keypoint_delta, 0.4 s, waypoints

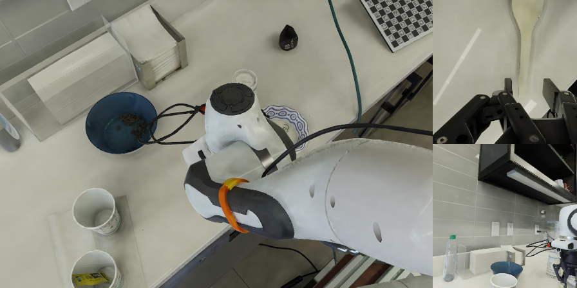R 27 836 320, 0 100 0, 96 0 -27, 42. Camera 882, 0 89 45, 100 0 0

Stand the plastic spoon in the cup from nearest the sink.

R500517502510500498491500504
